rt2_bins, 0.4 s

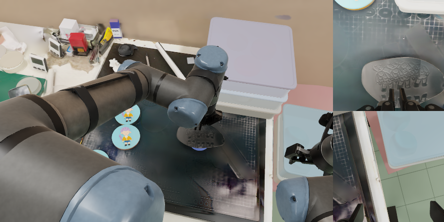R 350 -298 165, 18 -3 -98, -17 -99 0, 88. L 435 17 108, -1 0 -100, 12 -99 0, 11. Camera -6 10 875, 52 13 -85, 25 -97 0

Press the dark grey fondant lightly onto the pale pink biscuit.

0 128 128 128 128 128 128 0 126 141 137 128 129 128 22
